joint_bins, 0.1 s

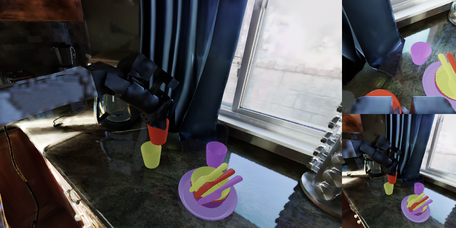R joints -7 103 108 -46 8 13, 468 -70 193, 73 -22 -65, -36 -93 -9, 2. Camera 131 -381 490, 68 56 -47, 64 -77 2

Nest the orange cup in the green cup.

128 126 123 130 127 128 0
